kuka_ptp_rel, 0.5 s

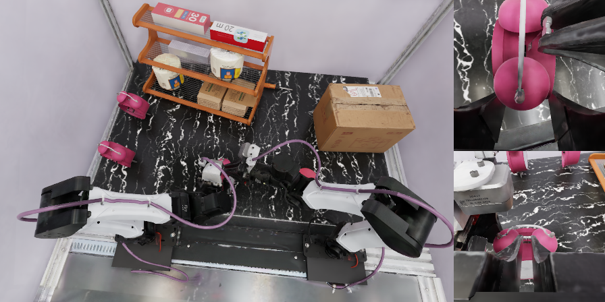R joints 54 86 29 48 -21 -4, 196 61 153, 26 96 -14, 97 -26 3, 10. L joints -77 67 25 -11 -43 -55, 154 79 73, 77 -27 -57, -20 -96 19, 57. Camera -114 46 882, 45 2 -89, 7 -100 1

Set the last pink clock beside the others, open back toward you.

R: PTP_REL {A1 -0.04, A2 1.74, A3 -0.82, A4 2.66, A5 -0.05, A6 -0.02}
R: GRIP(0.0)
L: GRIP(16.5)
